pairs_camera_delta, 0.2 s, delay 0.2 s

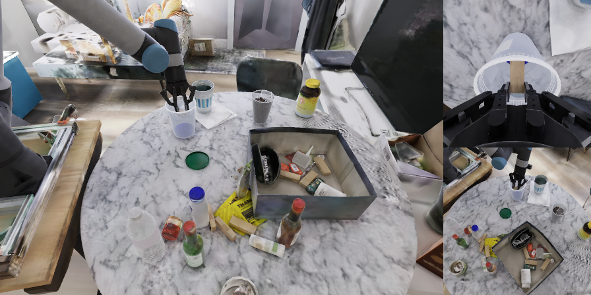R -148 -139 877, 15 94 30, 95 -22 24, 23. Camera 623, 0 -72 -69

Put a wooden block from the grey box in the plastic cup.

position x=+0 y=+7 z=+5 rotation rx=-0.1 ry=-0.1 rz=+0.2 grip=-10
